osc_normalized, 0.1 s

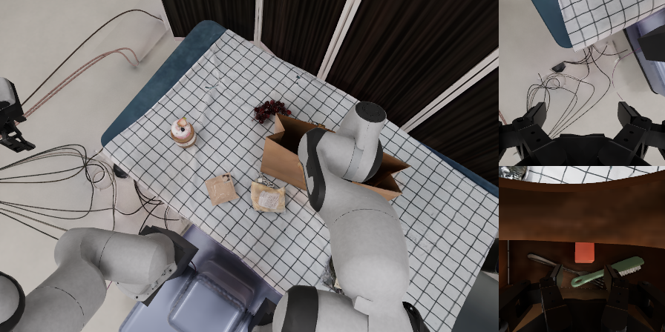R 533 -92 145, -17 -6 -98, -20 98 -3, 51. L 106 672 304, 0 0 -100, -49 -87 0, 85. Camera 187 -16 1079, 23 15 -96, 56 -83 0

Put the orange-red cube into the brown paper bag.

[0.001, 0.000, 0.056, 0.000, 0.000, 0.000, -0.41, 0.000, 0.000, 0.000, 0.000, 0.000, 0.000, -1.00]
